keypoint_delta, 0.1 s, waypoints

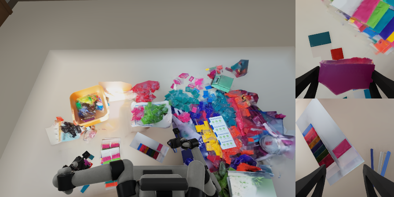R 162 1333 463, -53 79 30, 83 42 37, 53. L -478 1333 303, 23 92 31, 75 3 -66, 66. Camera 1465, -1 83 55, 100 2 0

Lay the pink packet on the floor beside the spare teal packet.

R506514492532528506533505501 L463514495479509485479512470
